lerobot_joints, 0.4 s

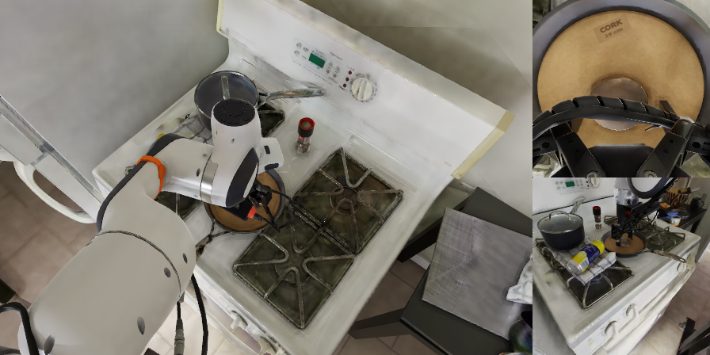R joints 0 18 9 -109 -4 127 13, 612 91 37, 0 0 -100, -6 -100 0, 82. Camera 328 -118 827, 40 21 -89, 47 -88 1
{"j1.pos": 0.2, "j2.pos": 18.0, "j3.pos": 8.6, "j4.pos": -109.0, "j5.pos": -4.3, "j6.pos": 127.0, "j7.pos": 13.4, "grip.pos": 93}

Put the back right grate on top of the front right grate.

{"j1.pos": 0.2, "j2.pos": 17.4, "j3.pos": 8.6, "j4.pos": -108.2, "j5.pos": -4.2, "j6.pos": 125.4, "j7.pos": 13.3, "grip.pos": 93}
